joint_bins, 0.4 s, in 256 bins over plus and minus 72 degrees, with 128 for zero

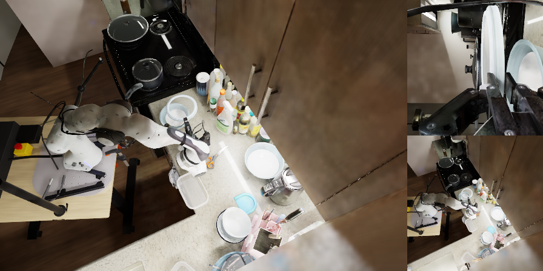R joints -13 49 -3 -90 71 73 125, 584 114 143, -18 98 -1, 4 -1 -100, 16. Camera 629 -678 1432, 3 47 -88, 100 -7 0

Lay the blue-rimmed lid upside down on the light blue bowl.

128 122 129 120 122 132 125 0
